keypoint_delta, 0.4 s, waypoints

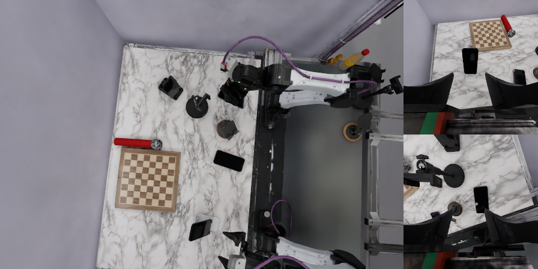R 127 875 258, -55 81 18, 53 17 83, 86. L 79 813 -349, -91 38 17, 19 1 98, 87. Camera 1054, 0 100 8, 100 0 0

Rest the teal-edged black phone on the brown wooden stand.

R546614503578554474561517497 L500500500499500496501500504
